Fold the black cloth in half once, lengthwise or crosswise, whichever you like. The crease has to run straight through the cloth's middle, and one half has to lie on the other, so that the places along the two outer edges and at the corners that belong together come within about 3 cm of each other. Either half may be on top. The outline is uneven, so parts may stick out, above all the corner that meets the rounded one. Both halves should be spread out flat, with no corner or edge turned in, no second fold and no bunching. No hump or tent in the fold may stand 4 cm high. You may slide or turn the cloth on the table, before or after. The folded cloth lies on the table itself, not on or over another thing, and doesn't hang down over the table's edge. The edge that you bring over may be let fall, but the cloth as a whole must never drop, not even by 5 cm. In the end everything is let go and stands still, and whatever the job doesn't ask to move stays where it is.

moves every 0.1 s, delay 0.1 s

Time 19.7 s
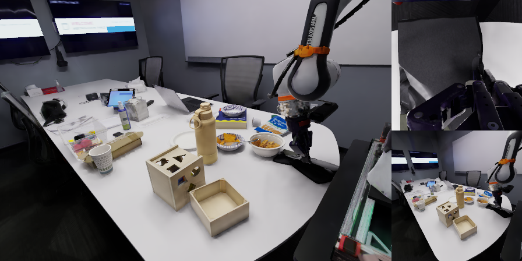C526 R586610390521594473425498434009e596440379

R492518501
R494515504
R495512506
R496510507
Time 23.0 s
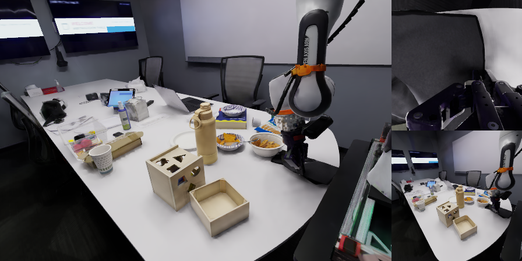C526 R583619389521594475423500436020e589448387

R500497499500500500526
R499489500500500500517
R498481501500500500508
R495462507
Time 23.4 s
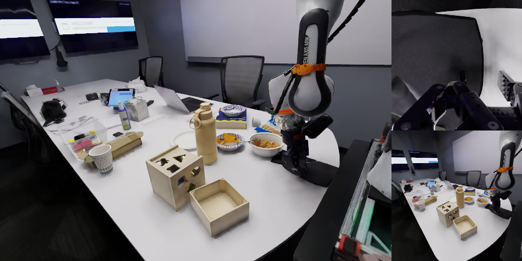C526 R583617390523594475424501435046e591444384

R494446511
R494433516
R495426517
R498444511
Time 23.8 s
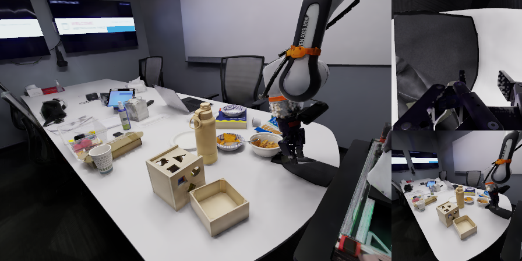C526 R580603395523594475423502436046e596437374

R501465503
R503485497
R502498493498500503500
R501502494497500503500
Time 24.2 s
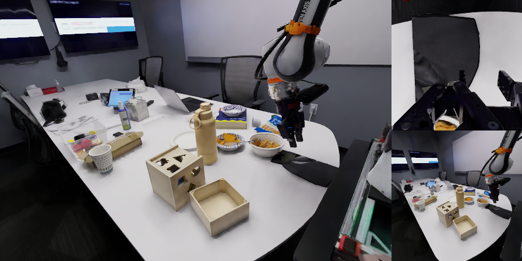C526 R580593396524594477423504436046e600431363

R499503496497500503500
R498502499
R498502500
R498502500
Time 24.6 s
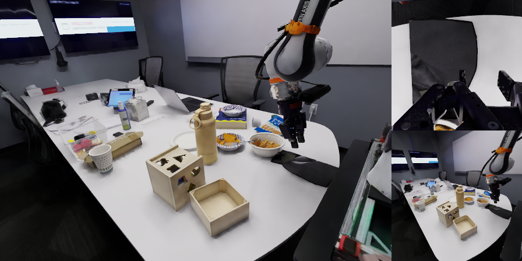C526 R580593395522594475423500436046e600431362

R498502500
R498502500
R499502501
R499502501
R499502501
R499501502
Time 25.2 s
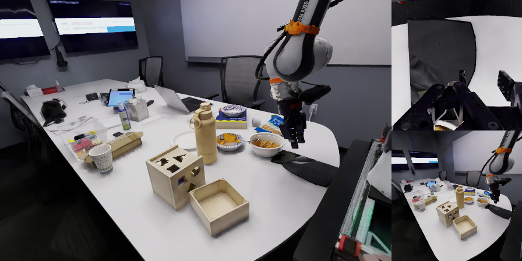C526 R580594395522594474424500436046e600431363

R499501502
R498501503
R498500503
R499500502
R499500502
hold
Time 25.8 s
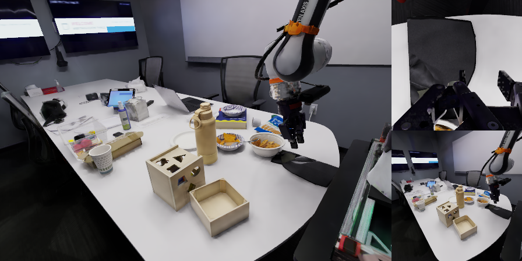C526 R580594395521594474424500436046e600431363

hold
hold
hold
hold
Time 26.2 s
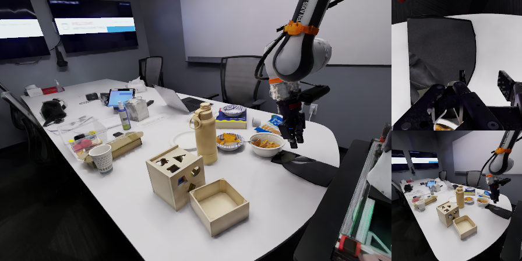C526 R580594396521594475424500436046e600431363

hold
hold
hold
hold
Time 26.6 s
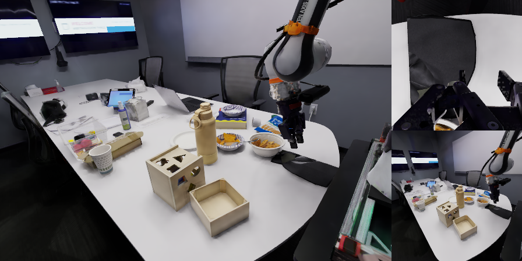C526 R580594396521594475424500436046e600431363

hold
hold
hold
hold
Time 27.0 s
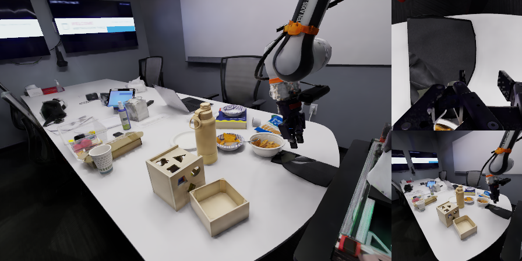C526 R580594396521594475424500436046e600431363

done
